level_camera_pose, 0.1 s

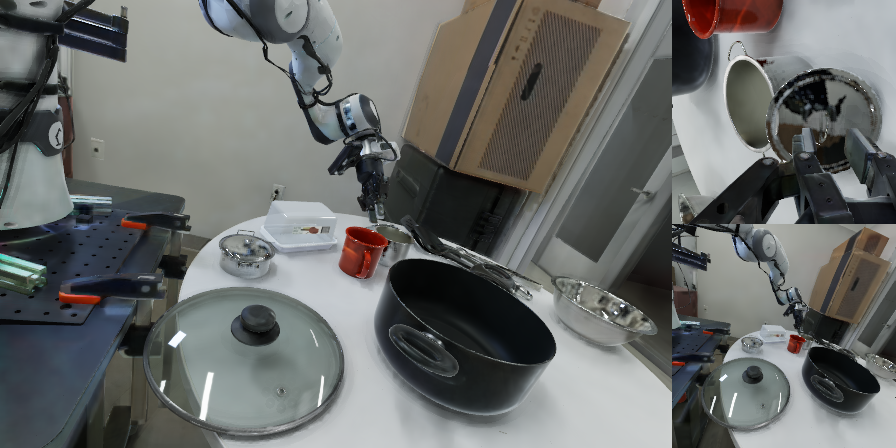R 185 269 837, 26 66 -70, -23 75 62, 25. Camera 335, 10 35 93, 96 -27 0
R546567459526566430477575562025

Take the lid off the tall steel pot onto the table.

R547570456527566430477575562025
